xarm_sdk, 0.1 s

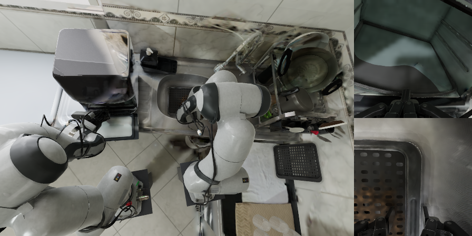R 402 -244 -98, -6 1 -100, -99 15 6, 49. L 453 263 87, 77 -44 -46, -28 -88 38, 0. Camera 97 -13 1014, 25 -12 -96, -16 -98 8
right.set_servo_cartesian([402.1, -244.2, -98.2, 176.5, 0.0, -98.7])
right.set_gripper_position(462)
left.set_servo_cartesian([453.4, 263.1, 86.5, 140.1, -53.6, 16.1])
left.set_gripper_position(0)

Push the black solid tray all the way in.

right.set_servo_cartesian([402.2, -244.0, -98.2, 176.4, 0.0, -98.6])
right.set_gripper_position(458)
left.set_servo_cartesian([454.0, 263.2, 85.8, 140.5, -53.9, 15.7])
